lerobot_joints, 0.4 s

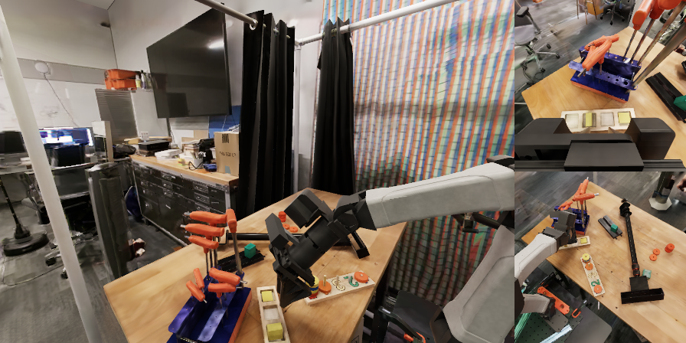R joints 18 77 54 -28 -21 -24, 301 143 81, 45 53 -72, 76 -65 0, 35. Camera 62 454 470, 69 -68 -24, -71 -71 -2
{"j1.pos": 17.7, "j2.pos": 76.9, "j3.pos": 54.3, "j4.pos": -27.9, "j5.pos": -21.3, "j6.pos": -24.1, "grip.pos": 48}

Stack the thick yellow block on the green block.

{"j1.pos": 19.5, "j2.pos": 73.2, "j3.pos": 52.2, "j4.pos": -29.6, "j5.pos": -23.8, "j6.pos": -26.5, "grip.pos": 48}
